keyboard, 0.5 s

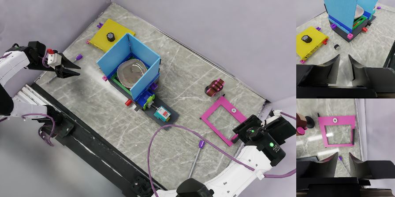R 400 711 32, 34 88 32, 66 1 -75, 39. L -353 747 337, 95 31 3, 3 0 -100, 30. Camera 883, 0 97 25, 100 0 0

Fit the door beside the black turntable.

R> d26 f48 s15 k3 j3
